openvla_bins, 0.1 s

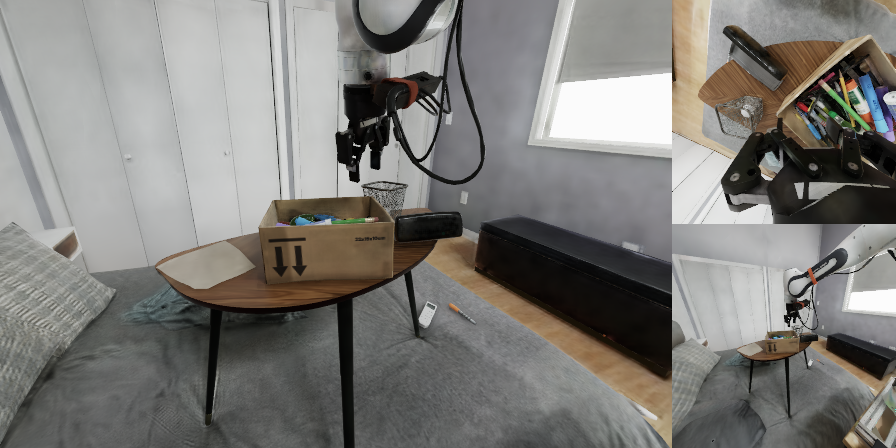R 60 -105 604, 7 83 56, -64 46 -61, 68. Camera 261, -3 -95 -31

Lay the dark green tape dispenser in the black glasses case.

118 130 129 123 132 131 198
